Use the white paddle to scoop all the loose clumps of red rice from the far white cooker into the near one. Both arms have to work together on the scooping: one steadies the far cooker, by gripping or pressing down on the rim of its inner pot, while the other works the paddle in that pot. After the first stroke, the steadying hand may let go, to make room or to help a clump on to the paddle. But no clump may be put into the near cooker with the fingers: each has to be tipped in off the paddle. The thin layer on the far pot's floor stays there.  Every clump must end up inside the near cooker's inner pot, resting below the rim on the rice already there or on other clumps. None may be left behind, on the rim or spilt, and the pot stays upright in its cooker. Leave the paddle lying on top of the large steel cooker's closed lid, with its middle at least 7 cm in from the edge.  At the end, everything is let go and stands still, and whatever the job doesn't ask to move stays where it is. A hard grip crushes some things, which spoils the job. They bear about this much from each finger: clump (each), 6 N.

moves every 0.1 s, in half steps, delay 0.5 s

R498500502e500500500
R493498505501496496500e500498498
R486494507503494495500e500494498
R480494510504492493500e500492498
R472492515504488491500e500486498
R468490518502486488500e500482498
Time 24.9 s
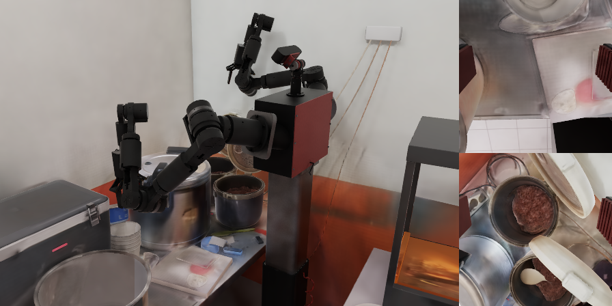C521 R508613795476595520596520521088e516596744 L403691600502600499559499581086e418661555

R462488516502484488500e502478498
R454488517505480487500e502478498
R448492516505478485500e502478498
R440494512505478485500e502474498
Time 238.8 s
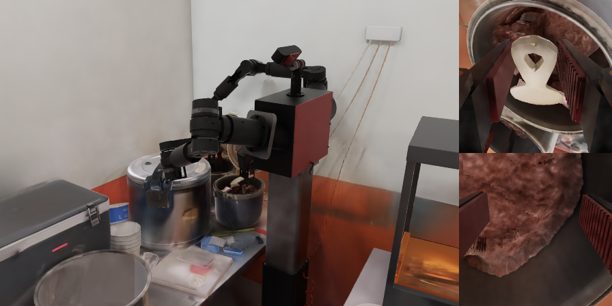C521 R483728788516596521543474586067e523580759 L520703693507586550436542436031e439640621

R496500501502486500500 L490504510501506515490
R496500499502486500500e500492498 L490504508501504513490e513460525
R498498500502494500500 L499502506501500506490
Re502498500 Le503468513
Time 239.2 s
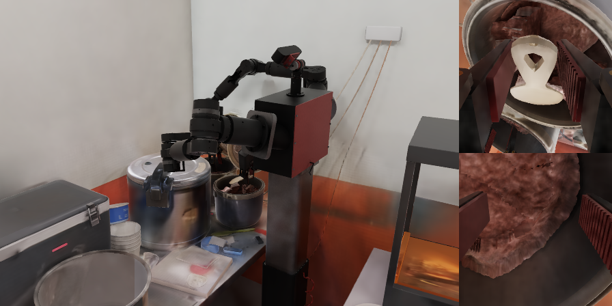C521 R483728788516596522540474588067e523580759 L520704694504586550433540437031e440633625

R498500500500492500500 L488504510500502508490
R498500500500486502500 L481508514503506513490
R498500500502484502500 L476510517505508515490
R498500502502484500500 L478508516503506515490
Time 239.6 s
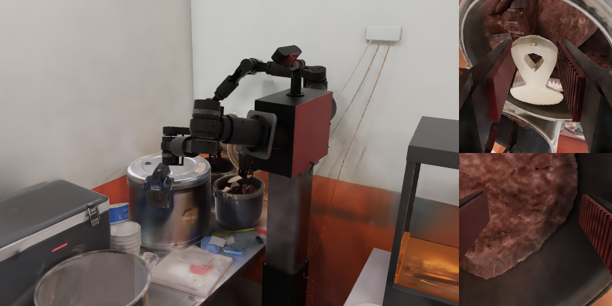C521 R483728789514596523535473590067e523579759 L519704695500586551430536439031e441627628

R496500501502486500500 L478508518504504511490
R498500502500488500500 L478508518506506509490
R498500502500490500500 L474508517506506509490
R498500500502490502500 L472508517504506509490
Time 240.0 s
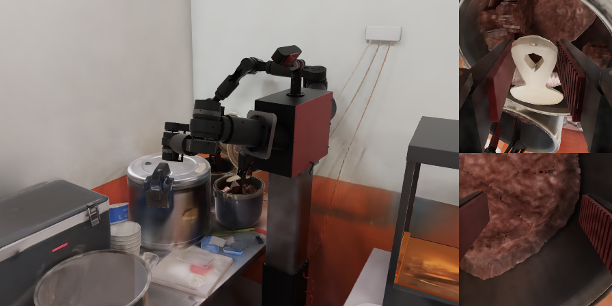C521 R482728788512596524529473592067e523578759 L516705697496585552425532441031e442624630

R498500500502488502500 L474508517504504509490
R498498502500490500500 L474508517507504508490
R498500502500490500500 L476508515507506508490e489500494
R498500502502490500500 L472508517504506509490
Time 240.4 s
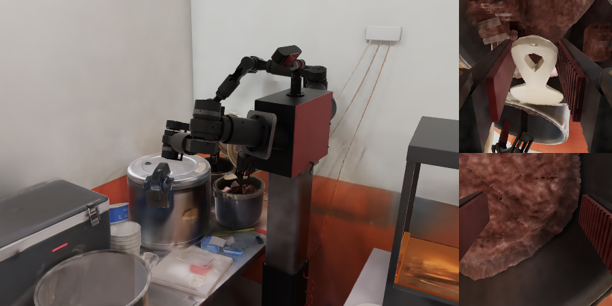C521 R481728789509596526519473594067e523576759 L513707700491583555420527447031e443623631

R498500500502490500500 L474510515504504509490
R498500502502490500500 L474508517505504507490
R498500502500490500500 L478508516505504507490
R498498500500490500500 L477508513505504507490
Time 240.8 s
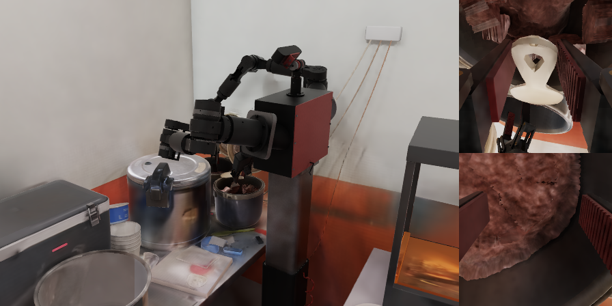C521 R480728789506596527512472595067e524575759 L508708704488580559416524451031e441622631

R498500498500492500500 L481506510503504505490e491500494
R498500502502494500500 L481506510503502505490e491502494
R500500502502494502500 L484506509504502503490
R500500500500494500500 L486504509504504503490
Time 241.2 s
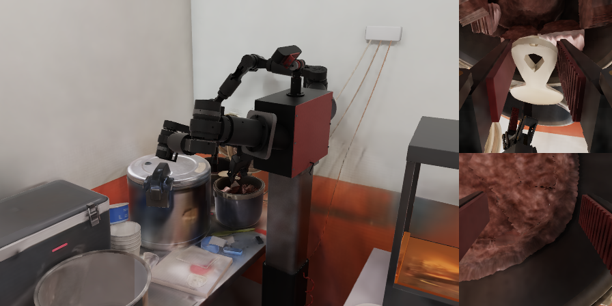C521 R480728789503596529505471596067e524574759 L504709707486577563413520456031e440623630

R500500500500496500500 L486506507501502504490
R498500502500496500500 L486506507501502504490
L488504508
R500500500500496500500 L489504506502502502490
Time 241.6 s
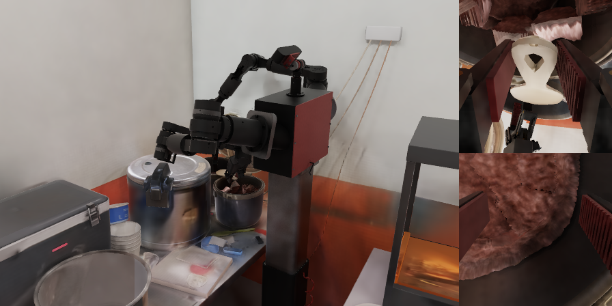C521 R479728789501596529499471596067e524573759 L501710710485574565411518459031e439624629

L489504506
R500500500500496500500 L491502504502500502490e495502497
L491502504e495504495
R500500502502498500500 L491504502500500500490
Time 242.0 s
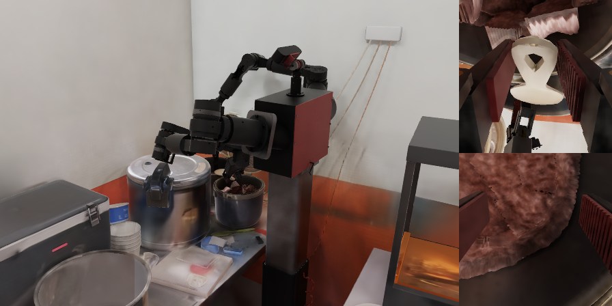C521 R479728789501596530496471595067e525573759 L498711711484573567409516461031e438624628

R500500502502496500500 L493502505500502500490
L493502505
L493502505502500502490
L493502505
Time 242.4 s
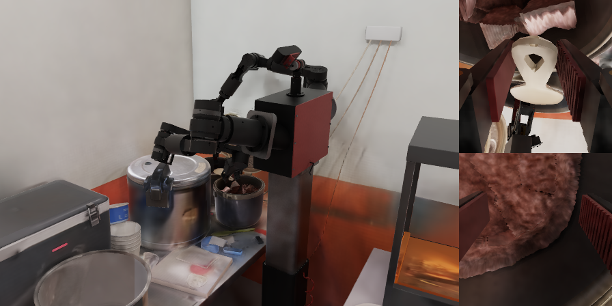C521 R479728789500596530494471595067e525572759 L496712712483571568408514462031e437625627

R498500500500496502500 L493504503
L493502503500502500490
L493502503
L493502503e495504495
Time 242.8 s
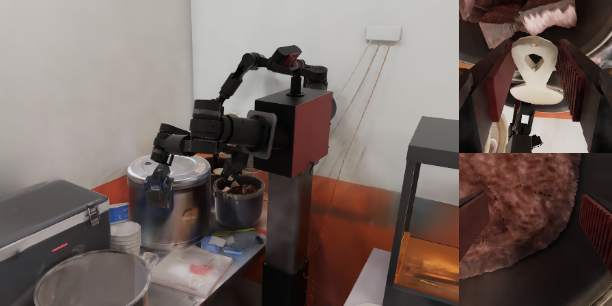C521 R479728789499595530493470595067e525572759 L496712713483571569408514464031e436626627

R500500500500496500500 L493502505502500500490e497504495
L493504503
L493502503500500502490
L493502503
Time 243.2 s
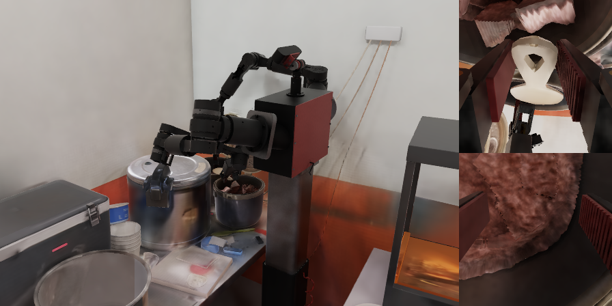C521 R479728789498595530492470595067e525572759 L495712714483570569407513464031e436626627

hold
hold
hold
hold
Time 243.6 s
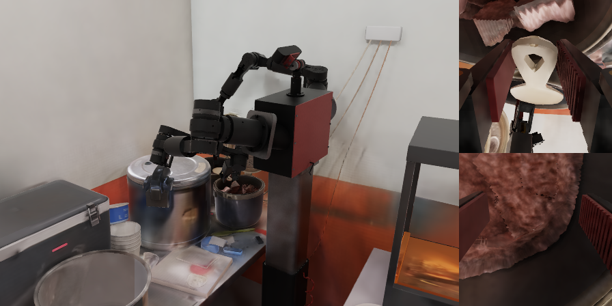C521 R479728789498595530490470595067e525572759 L495712714483569570407512465031e436627626

hold
hold
hold
hold
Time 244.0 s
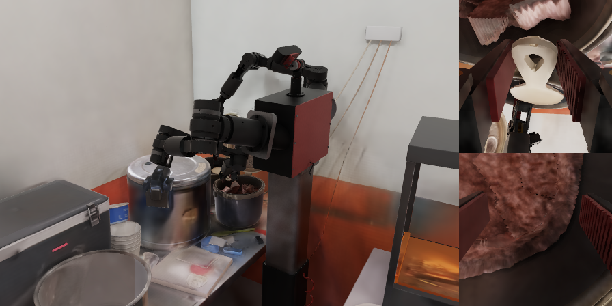C521 R479728789498595530490470595067e525572759 L494712714482569570407511465031e436627626

hold
R505510503500496500500
R509520504500492500500
R515524507500492500500
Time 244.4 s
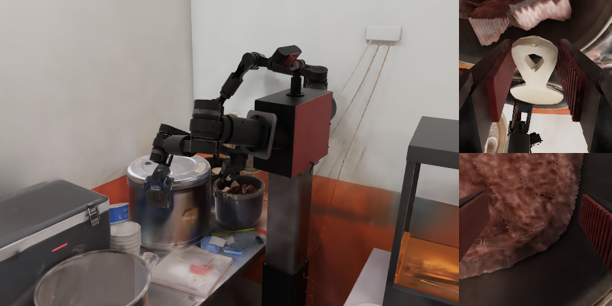C521 R479728789498595530490470595067e525572759 L494712715482569570407511465031e436626626

R517526506500492500500
R515524505500494500500
R513524505500494498500
R511522504
R509520504500496500500
R507520504
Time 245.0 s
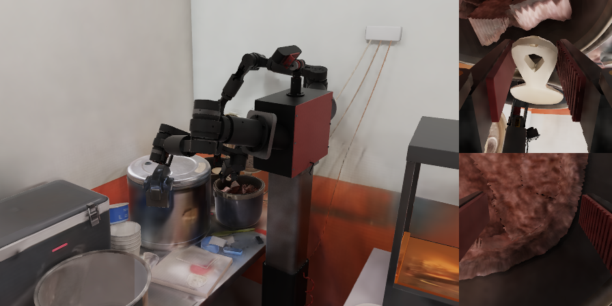C521 R480731790495595530485470594067e525573760 L494712715482569570407511465031e436626626

R508518502500496500500
R506510501
R502510500
R500512500
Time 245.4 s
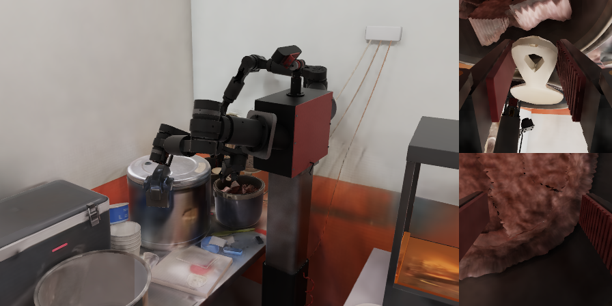C521 R483735791495595530482470594067e525575760 L494712715482569570407511465031e436626626

R500514498
R500512500
R500512500
R500512500
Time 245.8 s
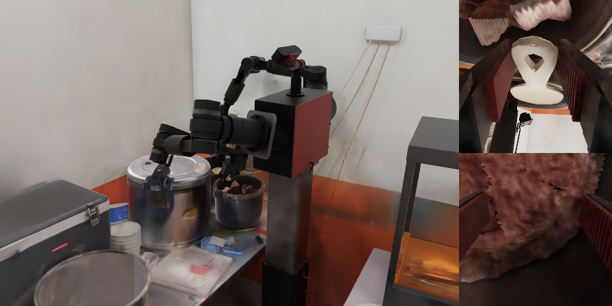C521 R484738791494595530480470593067e524577761 L494712715482569570407511465031e436626626

R500510500
R502508500
R500506500
R500506498
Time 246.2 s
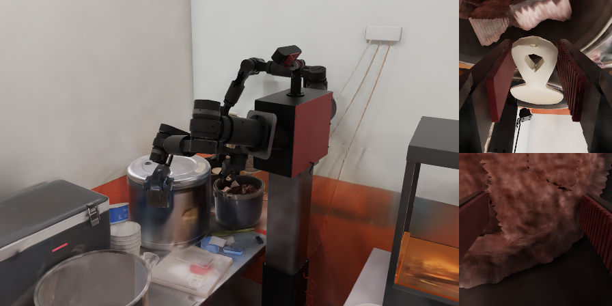C521 R484741792494595530479470593067e524579761 L494712715482569570407511465031e436626626

R500506498
R500506500
R500506500
R500506500
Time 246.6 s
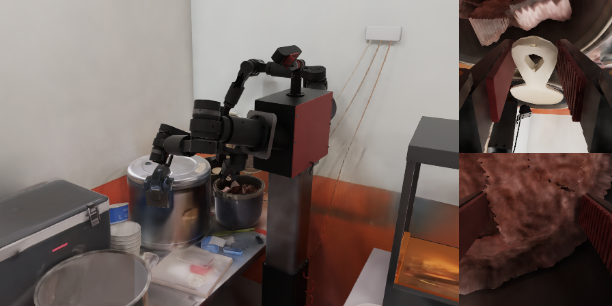C521 R484742792494595530479470593067e523581761 L494712715482569570407511465031e436626626

R500506500
R500506500
R500506498
R500506498
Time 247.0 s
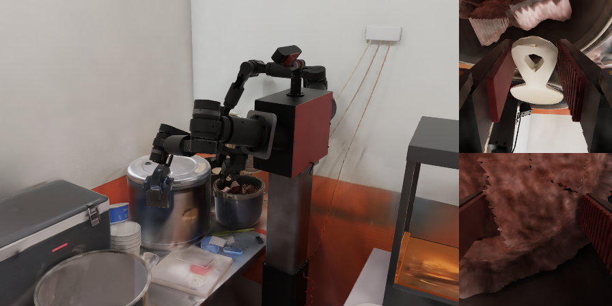C521 R484744792494595530479469593067e523582761 L494712715482569570407511465031e436626626

R500504500
R500504500
R500506500
R500504500
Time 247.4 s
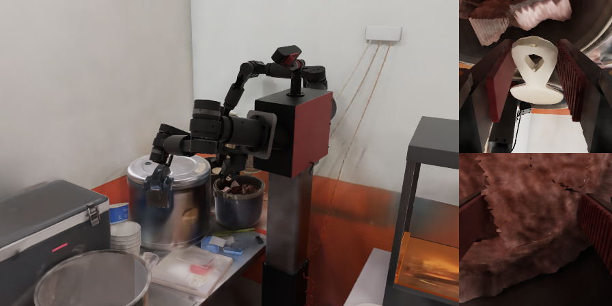C521 R484745792494595530479469593067e523583761 L494712715482569570407511465031e436626626

hold
hold
hold
hold
